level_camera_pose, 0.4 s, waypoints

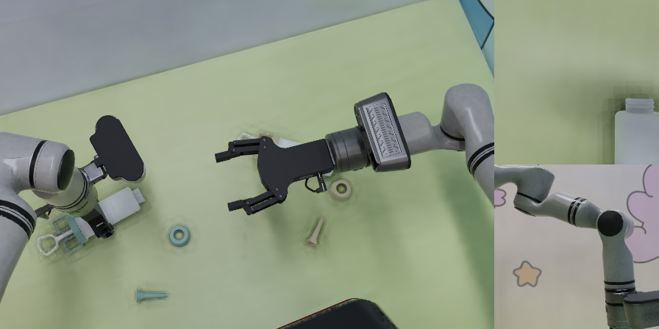R -21 791 209, -97 0 -26, -26 0 97, 62. L -238 977 199, -1 100 2, 51 2 -86, 42. Camera 1007, 0 96 28, 100 0 0
R495698302403500474474500597062 L440744300499600502551502414042

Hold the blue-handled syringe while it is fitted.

R495698302403501475475500597062 L440744300499600502551502414000
